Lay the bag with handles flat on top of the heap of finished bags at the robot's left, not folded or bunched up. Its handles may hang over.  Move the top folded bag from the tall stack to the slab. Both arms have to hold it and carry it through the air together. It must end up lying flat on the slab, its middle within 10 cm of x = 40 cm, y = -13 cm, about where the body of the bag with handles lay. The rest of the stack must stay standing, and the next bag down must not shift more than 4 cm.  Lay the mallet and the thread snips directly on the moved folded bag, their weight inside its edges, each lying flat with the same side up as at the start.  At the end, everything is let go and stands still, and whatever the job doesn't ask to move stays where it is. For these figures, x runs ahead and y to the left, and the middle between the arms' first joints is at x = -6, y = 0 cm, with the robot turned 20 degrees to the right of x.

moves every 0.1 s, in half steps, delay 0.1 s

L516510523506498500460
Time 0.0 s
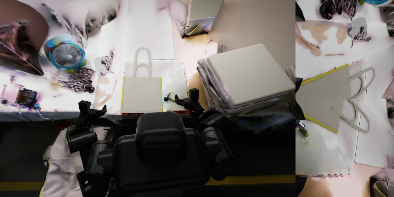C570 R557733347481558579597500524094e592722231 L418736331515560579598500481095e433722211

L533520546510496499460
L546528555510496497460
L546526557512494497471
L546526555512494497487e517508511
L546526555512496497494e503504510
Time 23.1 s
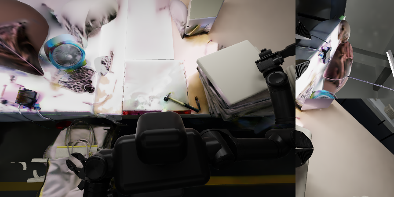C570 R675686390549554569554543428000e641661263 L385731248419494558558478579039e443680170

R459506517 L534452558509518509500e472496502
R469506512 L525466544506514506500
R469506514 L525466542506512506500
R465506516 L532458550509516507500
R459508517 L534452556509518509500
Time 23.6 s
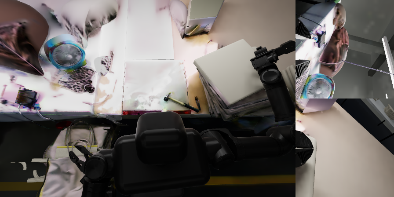C570 R669685394549554569554543428000e640658266 L392722259427486567568478570039e439679170

R469508510 L527464544507514508500
R467508512 L527462544508514505500e470500506
R463506515 L532456552509516507500e465500508
R457508517498494498500 L536450558509518507500
R469508512 L527462540506512506500
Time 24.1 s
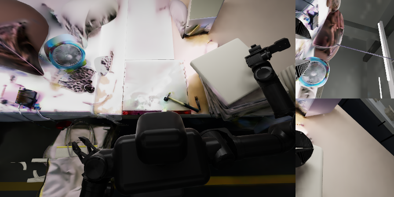C570 R663685397549553569555543428000e640654269 L399713271437479574577479560039e435680171

R484472507 L538450555509518509500
R492436505 L552434579513526513500
R502406506 L559420592515528513500
R509398507 L560422590515528513500
R506434506 L540446555511518509500
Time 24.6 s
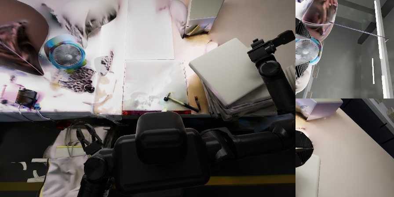C570 R661676398547555569556541428000e639650271 L409702286451470582587482546039e429682173

R502468504 L516472521506508504500
R500494500 L506488506
R498494500 L506492504
R498494500 L506492504
R498494500 L504492504
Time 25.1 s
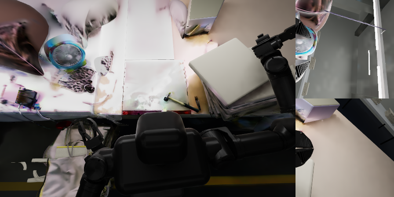C570 R662668399548554569556542429000e639648272 L413695293458465584591483538039e426683176

R498494500 L504494502
R498496500 L502498500
L502498500
hold
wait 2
R477488492504498506540 L527500516503510508527
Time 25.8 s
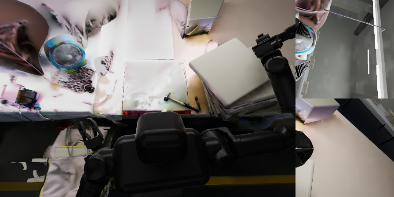C570 R661668399547554569556542429000e639648272 L414695293459464584591483537039e426684176

R453478481511496509540 L552502532503520514527
R447474482515494509540 L555504536503520514520
R445474482515492509540 L557506536503520514507
R444472480515494511529 L559506538503522516500
R447472482515494511519 L555506536503520514500
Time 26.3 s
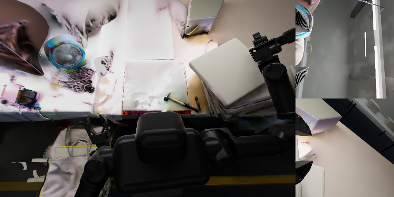C570 R650663394540551576555553436052e640655267 L427695301478458588598494521065e422690181

R446474480515492509508 L555504534503520514500e490530525
R444474478515494509500 L561504536503522516500
R446474480515494509500 L555504536503520514500
R446474480515492509500 L555504536503522514500
R446474478515494511500 L561506538503522516500
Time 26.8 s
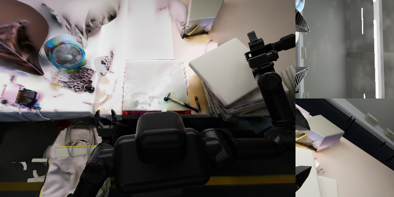C570 R637656389532543584554565446065e640663262 L442695310502454589600506501065e417697188

R448474480515494509500 L557506536503520516500
R444476480515494509500 L557504536505520514500
R442478478515494511500 L559504538505522516500
R442482480513492509500 L557504536503522514500
R444488480513492509500 L555502536503520514500e491526543
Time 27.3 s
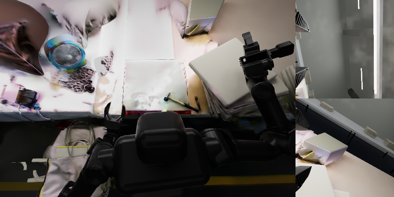C570 R623650383524534591550576458065e640669259 L458696319526452584596521482065e412703199

R440492478515490509500 L559504538503522516500e495530546
R440496480513490509500 L553502536503520514500
R440502480511490509500 L555502536505520514500
R438506480511490507500 L559504538505522514500
R442510480511490507500 L555504538503520514500
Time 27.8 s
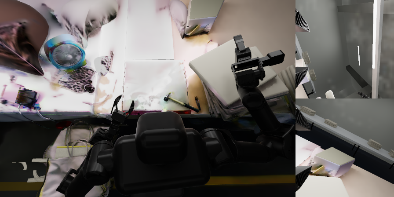C570 R608648378514525596546584472065e638676257 L473697328548455575587534465065e409710212

R441518482509490507500e487536493 L555502536503518516500
R441524482509488507500 L559502536505520516500
R436524480509488507500 L561500538505520516500
R440528480509488507500 L561498540507516518500
R437534482507486508500 L563494536509514517500
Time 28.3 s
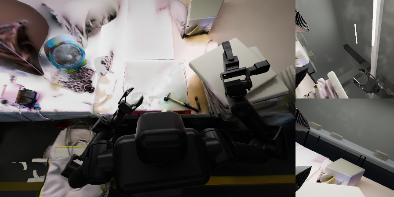C570 R594651373503516599543589484065e636684254 L489698337567461563573548451065e409715228

R441536482507488508500 L565496536509514517500e526526560
R441534482507488508500 L565494534511510519500e530524558
R441536482505488508500 L563492534513508519500
R441534482506488506500e479538487 L564490532513508519500
R438534480506488506500e475544486 L566490531516504521500
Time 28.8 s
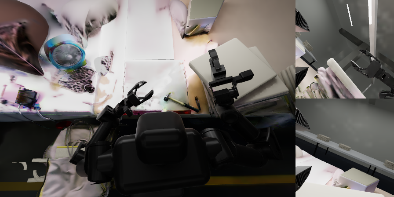C570 R579658369492508599539592496065e633690251 L506697344580469551557565450065e414720243

R438534480507488508500 L568488527517502521500
R443530484507488508500 L560486524515502519500
R445532484505488508500 L560486524517500519500
R443532482505488508500 L564486526519498521500
R442534480507490508500e462544479 L568486523519500521500
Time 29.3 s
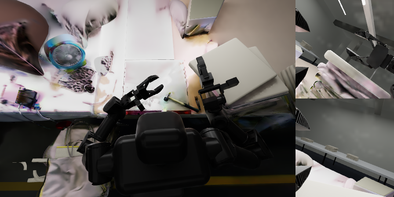C570 R564665364482500598534594507065e627699247 L522694351586477546542582461065e421722256

R442536480507490510500e456550473 L568484523519500521500
R464546478503500516500 L568484525520498523500
R484554475499510518500 L568484525520498523500
R508558473494518523500 L568484523519500521500
R528554476490524525500 L568484523519500521500
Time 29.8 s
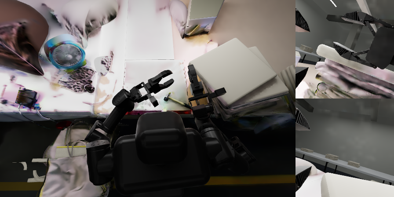C570 R556673358484492598523597512065e614710239 L540691357589488544524595478065e430721269

R535548480490524523500 L564486522519500521500
R529542482493520519500 L553488518515500517500
R523534484495518514500 L543492517511498513500
R509524491495508508500 L525494508507500508500e496480530
R508518493496506506500 L521496507504500506500e490476531
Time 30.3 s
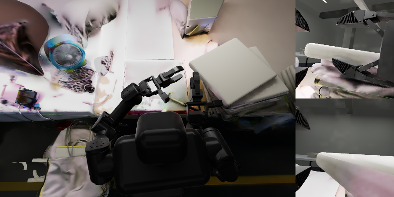C570 R564682354503495600509599504065e600717228 L552688362590495543510599491065e437718280

R514516493496510506500 L519498509507498508500
R512520493497510508500 L522496504507500508500
R510516493496506506500 L519498507504500506500
R508514493496504504500 L515498507504500504500
R508510495498506504500 L514500505504500504500e494480523
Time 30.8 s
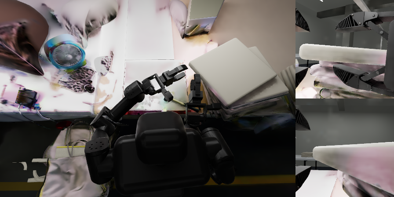C570 R566686352510499599504600501065e595719225 L557687363590498543504600497065e437713286

R506510496498506504500 L512498505e490478525
R506512496498504504500e502500504 L512498505502500504500
R506510496498504504500e509500507 L512500505502500504500
R500508498 L508500503
R498504500
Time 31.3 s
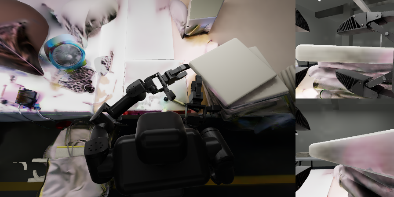C570 R568687351514500599500600500065e594719225 L560687364590500543501600499065e437710290

hold
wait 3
R526502500 L521502513
R546504501 L540502523
R552500500 L542500525
R542500499 L532502522e518472529
